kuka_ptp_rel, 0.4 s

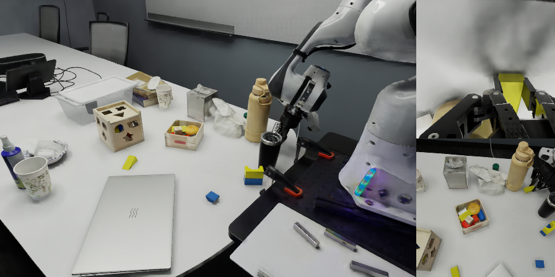R joints -71 56 26 -135 18 193 -100, 369 -258 19, 28 13 -95, -44 90 0, 29. Camera -13 594 599, 56 -64 -53, -75 -67 1

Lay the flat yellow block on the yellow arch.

PTP_REL {A1 -0.54, A2 -10.46, A3 2.23, A4 -6.99, A5 1.78, A6 -3.84, A7 3.32}
GRIP(0.1)
